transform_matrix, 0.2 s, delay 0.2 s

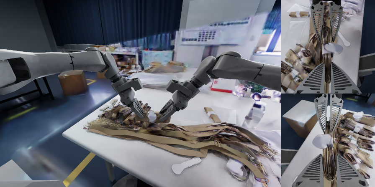R 261 -92 207, 9 55 -83, 99 -11 3, 42. L 271 14 208, -7 -51 -86, -99 13 0, 15. Base. Camera -239 24 608, 89 0 -46, -1 -100 -1
right matrix: 0.075 0.993 0.088 0.261 0.827 -0.111 0.551 -0.092 0.557 0.031 -0.830 0.207; gripper: 0.042
left matrix: -0.115 -0.991 -0.065 0.271 -0.850 0.132 -0.509 0.014 0.513 -0.003 -0.858 0.208; gripper: 0.015
base: 0.000 0.000 0.000

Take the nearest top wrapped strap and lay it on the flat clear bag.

right matrix: 0.078 0.994 0.081 0.260 0.828 -0.110 0.550 -0.092 0.555 0.024 -0.831 0.206; gripper: 0.016
left matrix: -0.115 -0.991 -0.065 0.271 -0.851 0.132 -0.509 0.014 0.513 -0.003 -0.859 0.208; gripper: 0.000
base: 0.000 0.000 -0.001
